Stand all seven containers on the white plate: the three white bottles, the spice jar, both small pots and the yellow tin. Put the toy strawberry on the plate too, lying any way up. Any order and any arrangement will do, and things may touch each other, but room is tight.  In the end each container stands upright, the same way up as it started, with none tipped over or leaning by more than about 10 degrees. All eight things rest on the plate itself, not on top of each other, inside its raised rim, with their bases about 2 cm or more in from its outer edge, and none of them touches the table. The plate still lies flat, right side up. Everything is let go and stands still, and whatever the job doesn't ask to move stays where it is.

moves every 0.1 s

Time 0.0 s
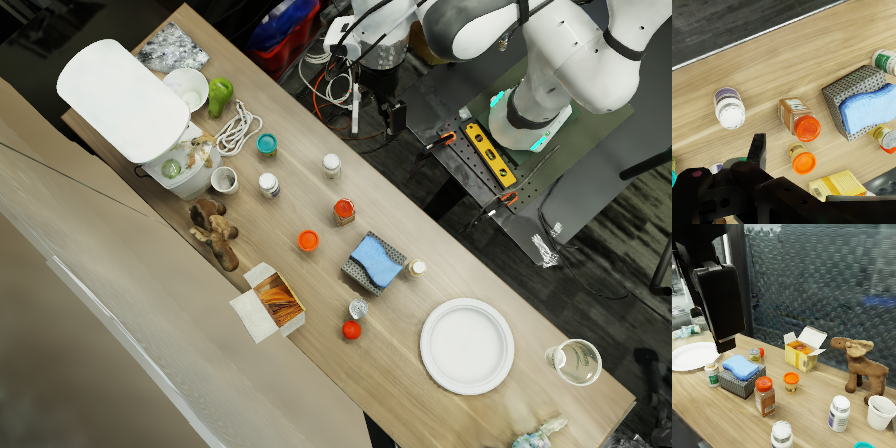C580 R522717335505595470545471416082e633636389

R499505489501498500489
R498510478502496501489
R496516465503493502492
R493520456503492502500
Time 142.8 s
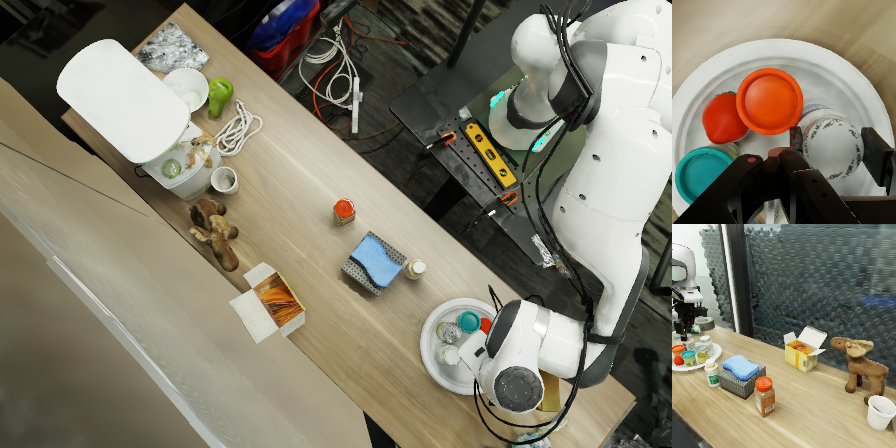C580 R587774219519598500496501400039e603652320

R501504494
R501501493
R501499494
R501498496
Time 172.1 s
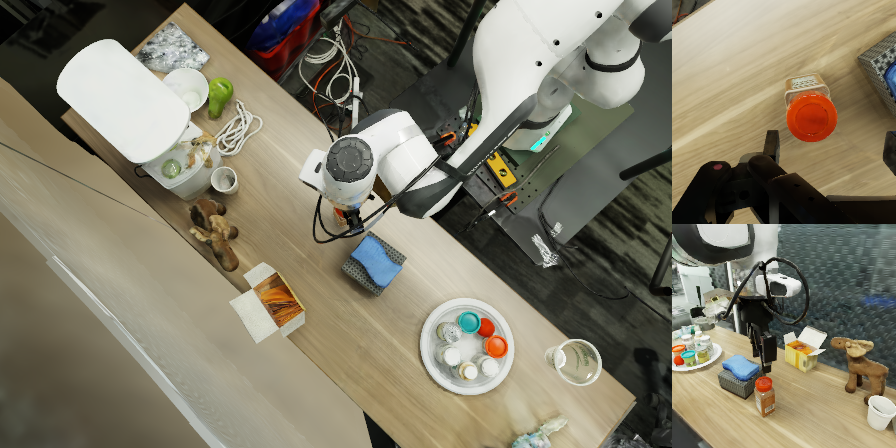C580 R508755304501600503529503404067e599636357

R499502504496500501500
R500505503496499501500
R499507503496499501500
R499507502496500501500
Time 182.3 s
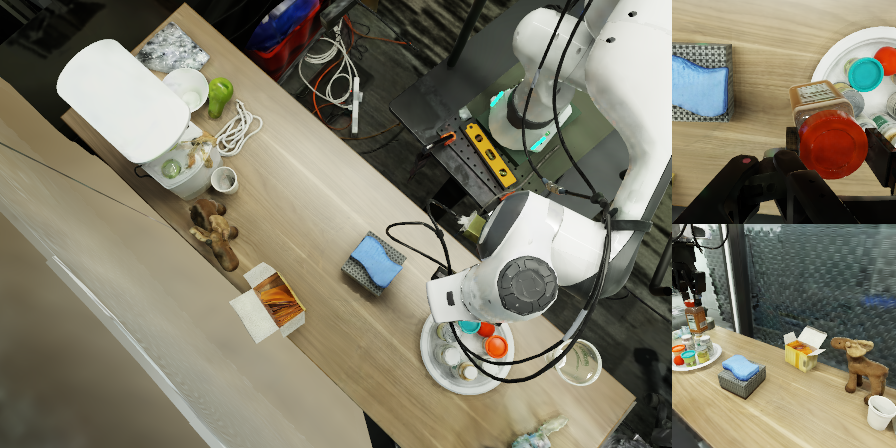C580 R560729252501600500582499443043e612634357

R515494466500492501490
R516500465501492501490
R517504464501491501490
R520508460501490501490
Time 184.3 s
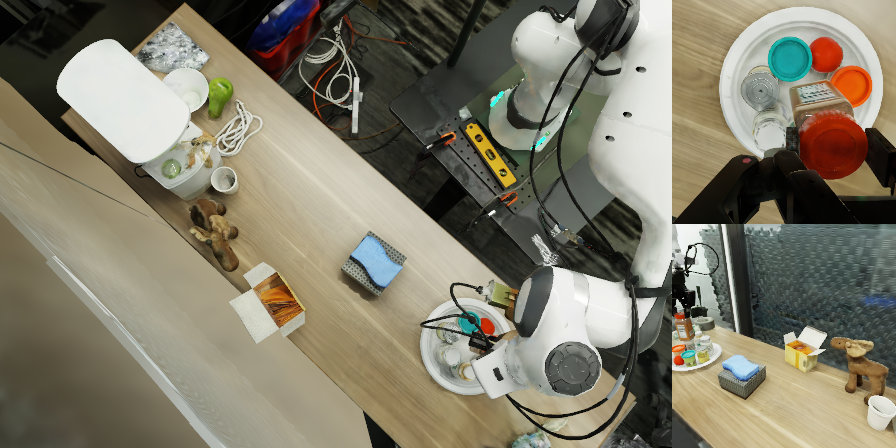C580 R580746231503600502595498468043e609640338

R493504488498498503490
R493502490498498503490
R493501490498498503490
R493501490498499503490
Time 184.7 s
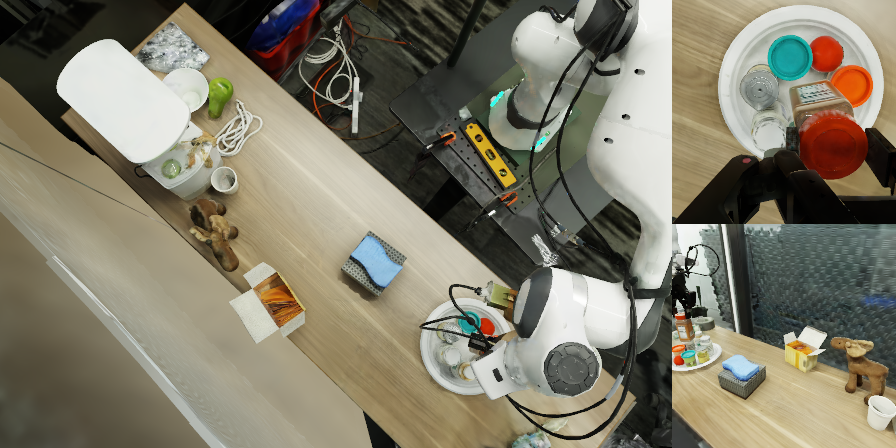C580 R579747230503600502595498469043e608640338

R493501490498499503490
R494501491498499503490
R496501493
R497500495
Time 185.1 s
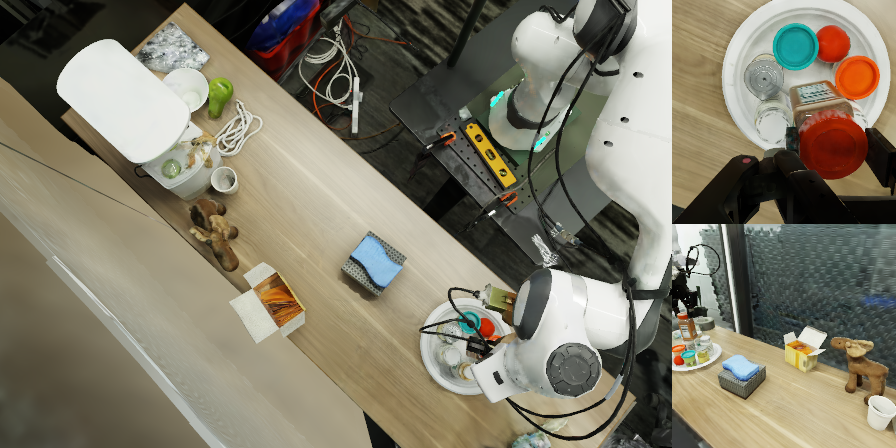C580 R578747228500600500596500471043e608640337

R498500497
R499499499
hold
hold
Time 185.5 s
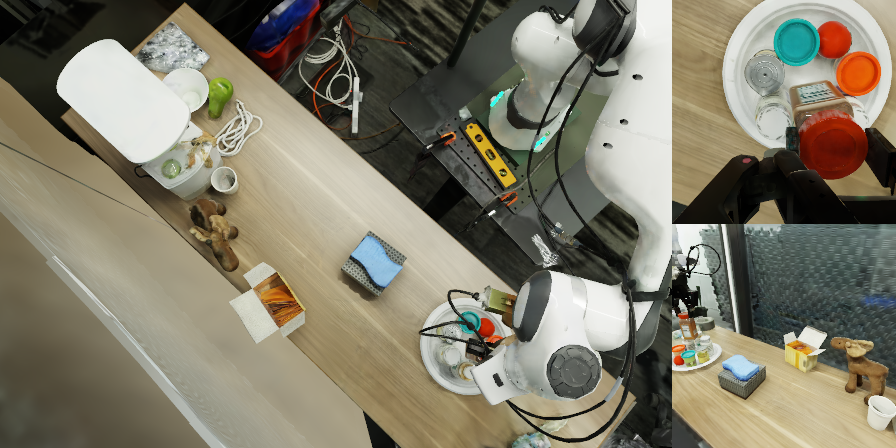C580 R578747228500600500596500471043e608641337

hold
hold
R500505501
R500511501
R500521501
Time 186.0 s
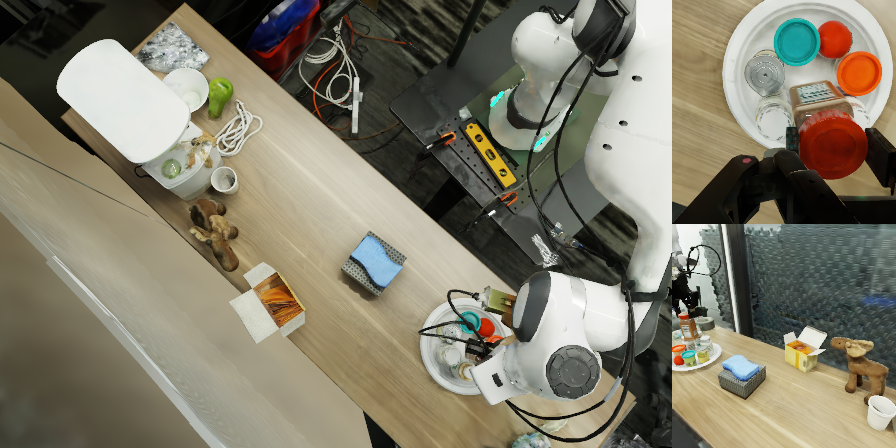C580 R578748228500600500595500470043e608641336

R500529501
R501535502
R501536503
R501526503
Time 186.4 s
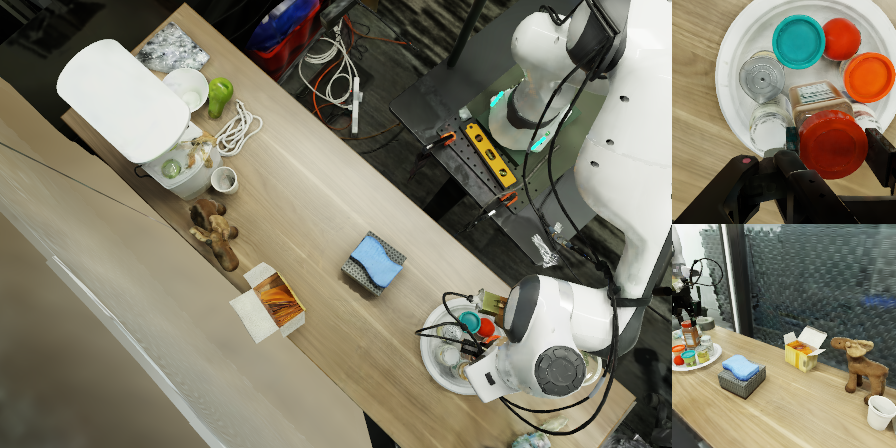C580 R578758227500600500595500470043e606643333

R501522504
R501518504
R501517504
R501514504
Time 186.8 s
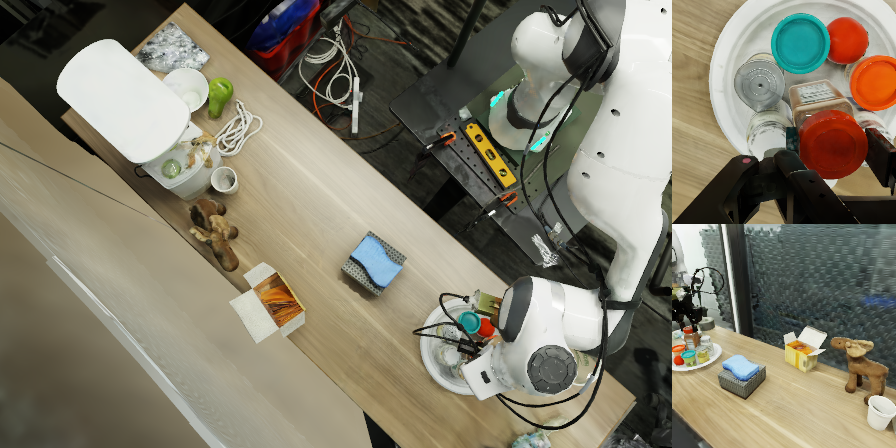C580 R578763227500600500595500470043e606644330

R501513504
R501512504
R501512504
R501512504
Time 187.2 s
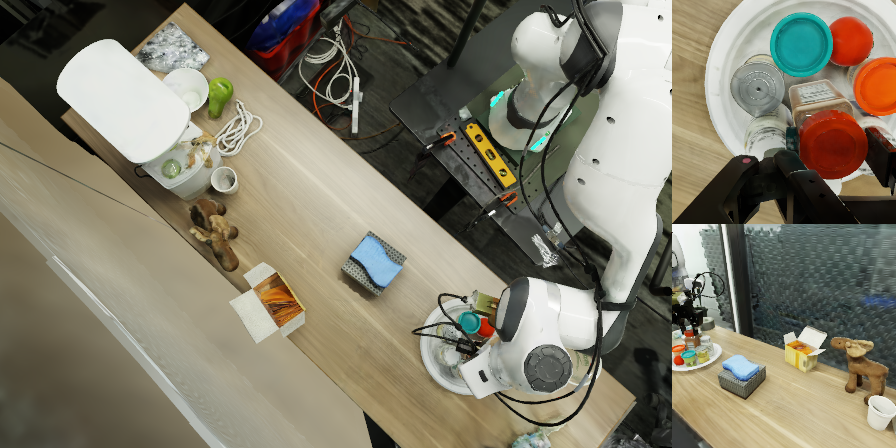C580 R578766227500600500596500470043e605645329

R501508504
R501508504
R501507504
R501506505
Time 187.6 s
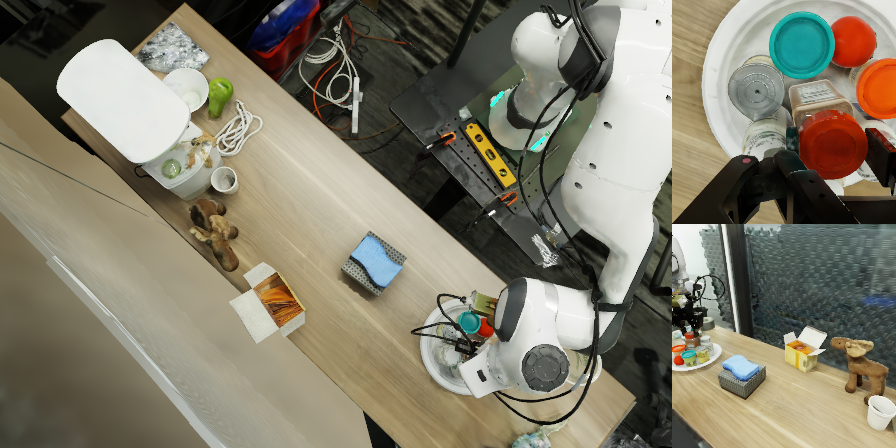C580 R578768227500600500596500470043e605646328

R501504505
R500503505
R500502504
R500501504
R501501504
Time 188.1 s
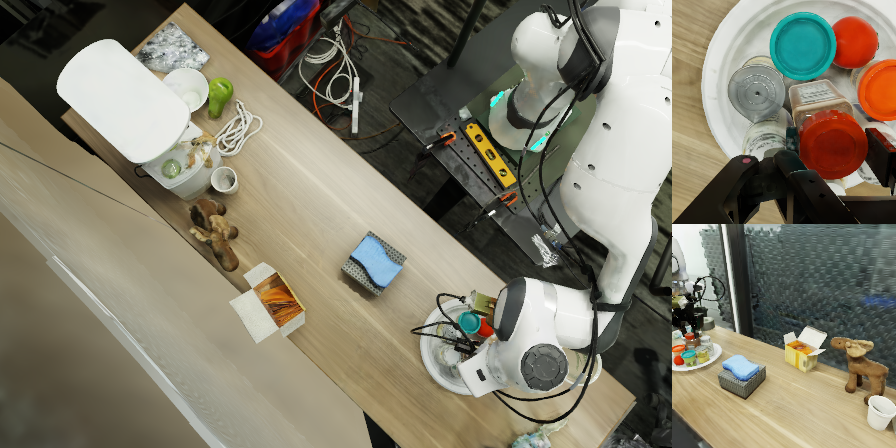C580 R578769227500600500595500470043e605646328

R501501504
R501500504
R501499503
R500498502
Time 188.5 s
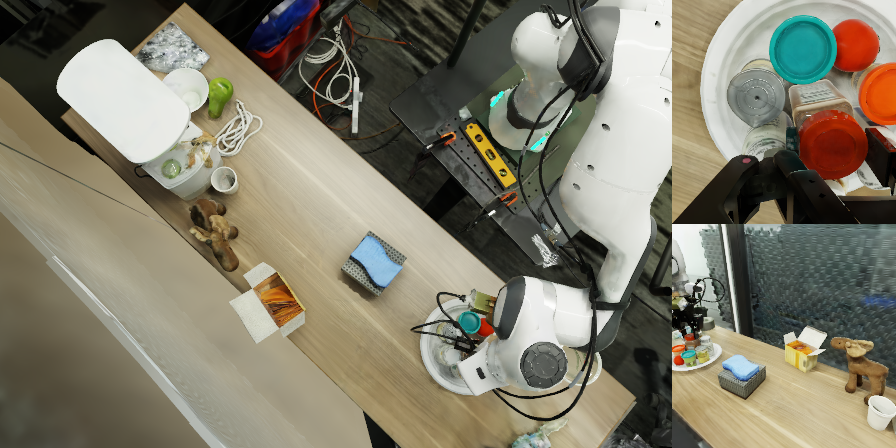C580 R578770228500600500595500470043e605646328

R500497502
R500497502
R500497502
R500498501
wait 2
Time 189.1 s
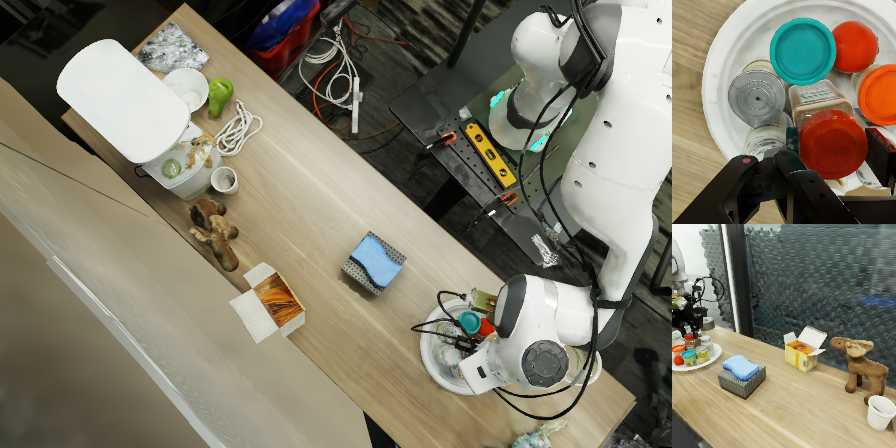C580 R578769228500600500595500470043e605645329

hold
R500500500500500500524
R500500500500500500524
R500500500500500500524
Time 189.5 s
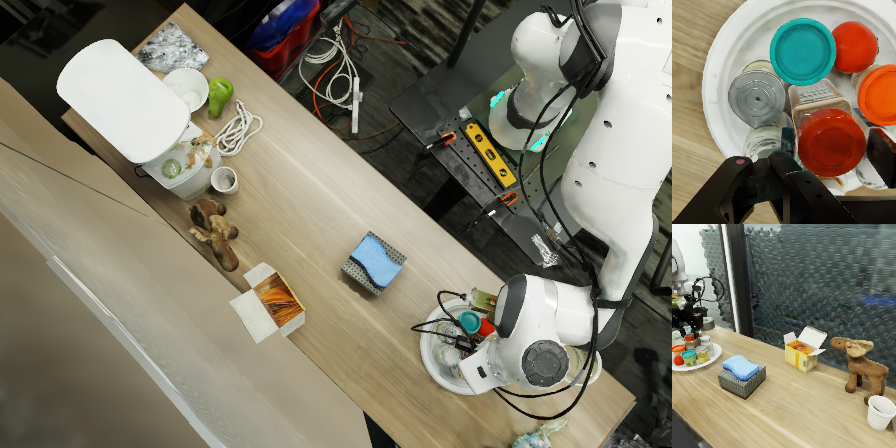C580 R578769228500600500595500470053e605645329

R500500500500500500518
R500501500500500500509
hold
hold
